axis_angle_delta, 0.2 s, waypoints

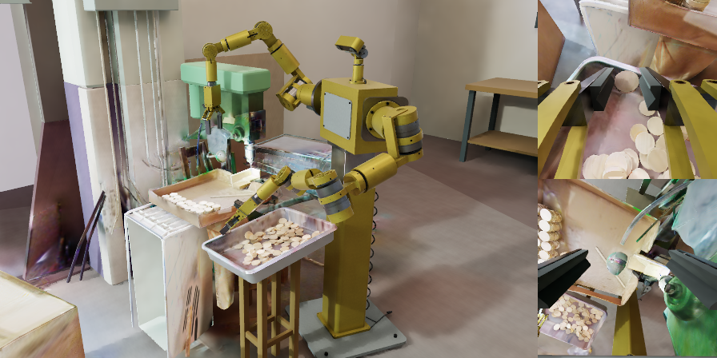R 441 -453 906, -1 -2 -100, -69 -72 2, 91. L 522 52 648, 42 -53 -73, -74 -67 5, 33. Camera 926 1687 1468, -31 -89 -34, -94 33 0

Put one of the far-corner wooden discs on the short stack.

right position: -0.1 -0.2 0.0; rotation: -0.37 0.86 0.34 0.1
left position: 0.4 -2.7 4.8; rotation: -0.48 -0.61 -0.63 3.3; gripper: 1.8
